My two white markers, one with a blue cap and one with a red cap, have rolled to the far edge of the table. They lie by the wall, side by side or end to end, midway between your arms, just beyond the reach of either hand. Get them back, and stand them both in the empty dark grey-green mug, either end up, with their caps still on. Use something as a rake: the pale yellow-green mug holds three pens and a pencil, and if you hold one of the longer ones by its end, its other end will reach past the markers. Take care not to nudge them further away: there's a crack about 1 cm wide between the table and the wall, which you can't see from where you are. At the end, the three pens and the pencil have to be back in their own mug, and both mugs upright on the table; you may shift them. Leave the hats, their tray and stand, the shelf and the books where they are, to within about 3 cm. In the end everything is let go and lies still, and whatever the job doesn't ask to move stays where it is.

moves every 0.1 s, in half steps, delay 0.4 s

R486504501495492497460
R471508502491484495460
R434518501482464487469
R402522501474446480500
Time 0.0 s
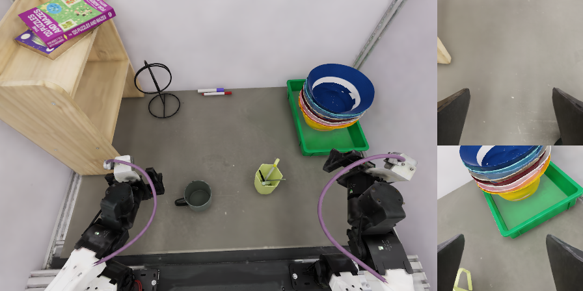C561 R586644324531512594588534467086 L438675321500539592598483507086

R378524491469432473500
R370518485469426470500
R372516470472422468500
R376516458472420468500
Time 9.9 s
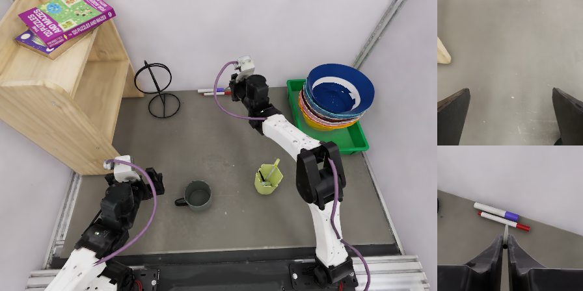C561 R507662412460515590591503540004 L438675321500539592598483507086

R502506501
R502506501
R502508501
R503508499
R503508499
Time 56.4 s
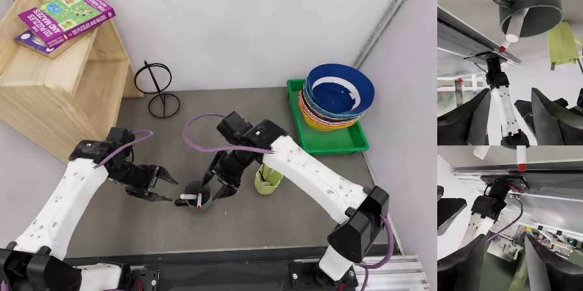C561 R487657301445581480576539449041 L464663303554584496529486595042

hold
hold
hold
hold
hold
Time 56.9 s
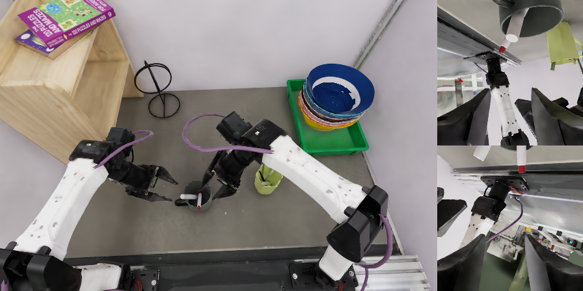C561 R487657301445581480576539449041 L464663303554584496529486595042

hold
hold
hold
hold
hold
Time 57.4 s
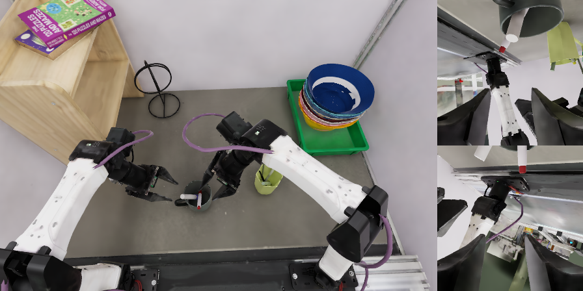C561 R487657301445581480576540449041 L464663303554584496529486595042

done
